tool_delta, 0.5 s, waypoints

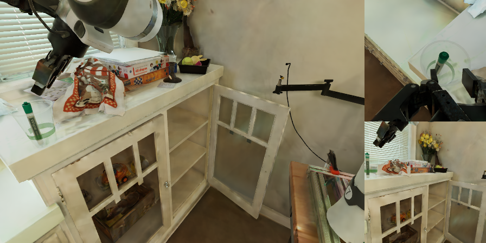R -328 165 443, -66 75 -7, -12 -1 99, 40. Camera 720, 0 51 86, 100 0 0

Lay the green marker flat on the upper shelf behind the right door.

R504502581500501503499
